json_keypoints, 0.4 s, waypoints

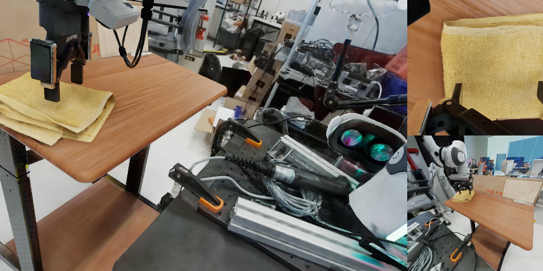R 599 171 32, -2 1 -100, -49 87 2, 89. Camera 216 439 272, 29 -81 -52, -83 -48 28
{"arm": {"points": [602.2, 169.6, 152.2, 625.7, 123.7, 31.0, 572.7, 218.5, 33.4]}}

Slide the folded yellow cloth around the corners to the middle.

{"arm": {"points": [602.9, 170.9, 144.7, 617.5, 144.5, 24.2, 586.8, 201.4, 25.3]}}
